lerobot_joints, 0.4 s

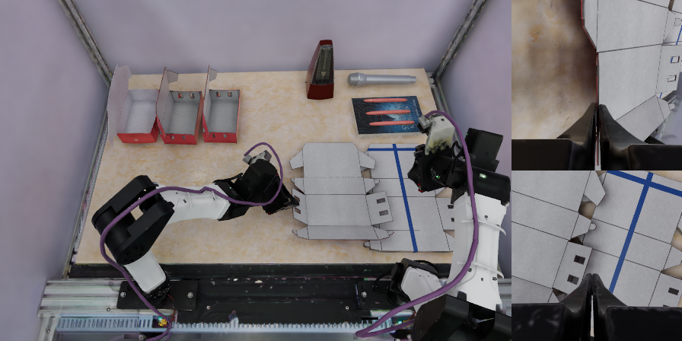R joints -21 54 55 -51 -28 -28, 248 -330 204, 68 24 -69, 30 -95 -3, 0. L joints -51 96 46 8 4 -68, 236 -50 70, 41 -62 -67, 10 -70 71, 2. Camera -165 19 969, 49 3 -87, 0 -100 -4
{"right_j1.pos": -20.8, "right_j2.pos": 54.3, "right_j3.pos": 54.9, "right_j4.pos": -50.5, "right_j5.pos": -27.8, "right_j6.pos": -27.6, "right_grip.pos": 0, "left_j1.pos": -50.6, "left_j2.pos": 96.2, "left_j3.pos": 46.2, "left_j4.pos": 8.5, "left_j5.pos": 3.9, "left_j6.pos": -67.8, "left_grip.pos": 2}

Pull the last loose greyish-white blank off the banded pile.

{"right_j1.pos": -20.9, "right_j2.pos": 57.8, "right_j3.pos": 52.6, "right_j4.pos": -48.6, "right_j5.pos": -38.2, "right_j6.pos": -38.0, "right_grip.pos": 0, "left_j1.pos": -40.3, "left_j2.pos": 87.5, "left_j3.pos": 41.3, "left_j4.pos": 15.8, "left_j5.pos": 12.7, "left_j6.pos": -62.3, "left_grip.pos": 0}
